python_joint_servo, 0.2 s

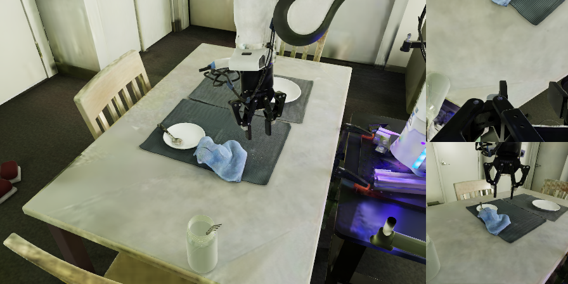R joints 19 3 9 -133 19 131 -119, 413 277 207, -17 20 -97, -74 -67 -1, 49. Camera 264 914 703, 30 -71 -63, -92 -39 0
arm.servo_j([0.338, 0.056, 0.154, -2.322, 0.333, 2.289, -2.069])
arm.gripper.move(0.049)

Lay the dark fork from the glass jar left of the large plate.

arm.servo_j([0.384, 0.359, 0.224, -1.901, 0.281, 2.033, -2.273])
arm.gripper.move(0.050)
